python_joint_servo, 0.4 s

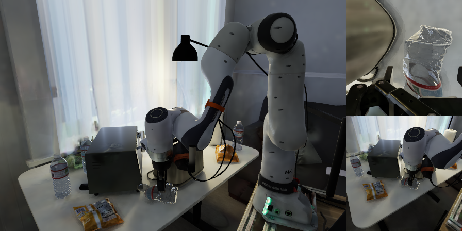R joints 17 3 20 -145 -38 138 39, 382 215 91, 19 -32 -93, -48 79 -37, 88. Camera -53 797 567, 53 -80 -26, -83 -55 0
arm.servo_j([0.299, 0.061, 0.352, -2.527, -0.662, 2.402, 0.675])
arm.gripper.move(0.088)

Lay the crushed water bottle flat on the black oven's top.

arm.servo_j([0.287, 0.229, 0.292, -2.478, -0.810, 2.490, 0.789])
